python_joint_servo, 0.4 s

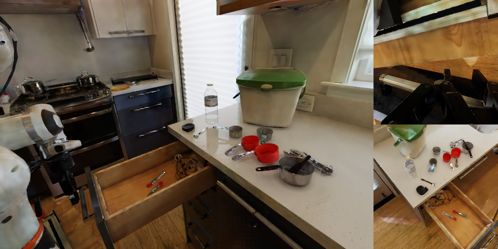R joints 21 -3 38 -165 -12 138 84, 144 182 -89, -9 -44 -89, 24 86 -45, 34. Camera 85 -458 386, 65 64 -41, 67 -73 -8
arm.servo_j([0.367, -0.047, 0.658, -2.876, -0.217, 2.412, 1.472])
arm.gripper.move(0.034)

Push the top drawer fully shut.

arm.servo_j([0.347, -0.008, 0.657, -2.857, -0.216, 2.429, 1.449])
